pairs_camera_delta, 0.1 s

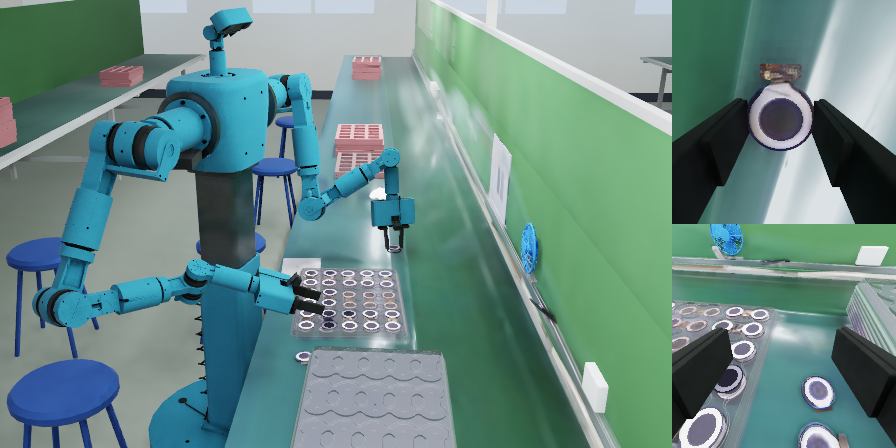R -47 191 1722, 93 28 23, 13 34 -93, 68. L 196 70 2370, 5 99 15, -98 8 -20, 42. Camera 900, 0 -94 -34

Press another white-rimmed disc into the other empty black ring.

R: position x=-1 y=+3 z=-1 rotation rx=+0.1 ry=+0.1 rz=+0.0 grip=-1 | L: position x=-1 y=+2 z=+1 rotation rx=-0.1 ry=+0.3 rz=+0.3 grip=-3
